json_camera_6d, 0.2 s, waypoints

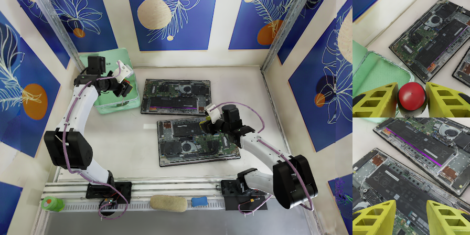R 139 19 945, -55 -17 82, 74 -56 38, 34. L -225 -153 898, 44 -13 89, 68 70 -23, 31. Camera 951, -1 -50 -86
{"right": {"position": [0.139, 0.019, 0.945], "rotation": [-0.390, -0.814, -0.431, 0.739, -0.556, 0.380], "gripper": 0.034}, "left": {"position": [-0.225, -0.153, 0.898], "rotation": [0.587, -0.705, -0.398, 0.680, 0.696, -0.231], "gripper": 0.031}}

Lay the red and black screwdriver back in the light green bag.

{"right": {"position": [0.144, -0.015, 0.923], "rotation": [-0.305, -0.821, -0.483, 0.823, -0.483, 0.301], "gripper": 0.035}, "left": {"position": [-0.251, -0.190, 0.911], "rotation": [0.628, -0.678, -0.382, 0.678, 0.718, -0.161], "gripper": 0.000}}
